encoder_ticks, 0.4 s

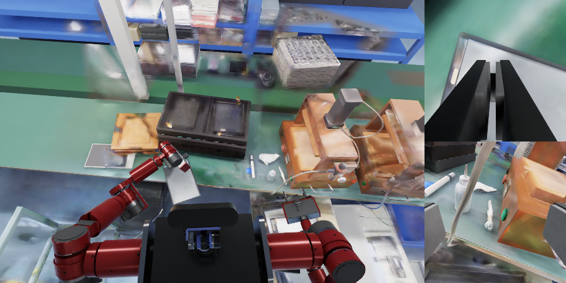R joints 53 -91 79 117 -51 -14 -153, 299 -439 133, 95 0 -33, 11 -95 30, 78. L joints -133 -103 146 -59 -28 77 0, 523 117 56, 17 -23 -96, -81 -59 0, 4. Camera -104 -15 1253, 54 -3 -84, -4 -100 0
2651,1012,2943,3377,1470,1894,308,78,536,873,3711,1381,1727,2929,2047,4

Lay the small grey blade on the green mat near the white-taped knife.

2651,1012,2943,3377,1470,1894,308,77,654,880,3724,1132,1851,2913,1957,2
